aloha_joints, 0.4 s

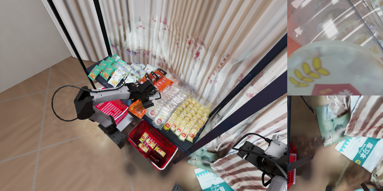R joints -13 78 98 -85 -6 -11, 275 -354 306, 45 1 -89, -1 -100 -1, 94. L joints -22 74 55 -40 -6 17, 308 205 145, 51 -10 -85, -55 -80 -24, 72. Camera -85 -67 867, 45 38 -81, 65 -76 0
[-0.382, 1.298, 0.965, -0.699, -0.103, 0.300, 0.76, -0.232, 1.353, 1.717, -1.476, -0.103, -0.194, 1.00]

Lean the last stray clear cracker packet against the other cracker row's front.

[-0.722, 1.111, 0.527, -0.321, -0.405, -0.200, 0.74, -0.232, 1.353, 1.717, -1.476, -0.103, -0.194, 1.00]
